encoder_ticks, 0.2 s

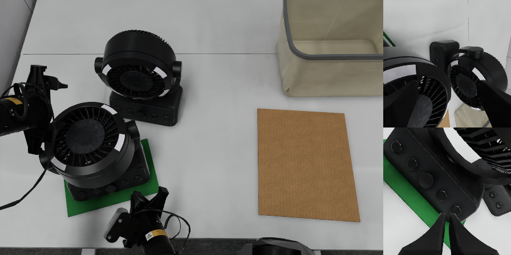R joints 84 129 -68 79 -49 -79, 213 151 65, 78 41 -47, 63 -54 56, 5. L joints 7 73 -62 -20 48 -65, 347 291 267, 61 -17 -78, 77 -13 63, 75. Camera 0 3 854, 45 2 -89, 2 -100 -2
3003,3517,1270,2951,1491,1154,5,2133,2884,1341,1823,2591,1307,75

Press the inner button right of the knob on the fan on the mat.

3005,3540,1235,2977,1479,1133,0,2245,2834,1350,1750,2694,1371,75
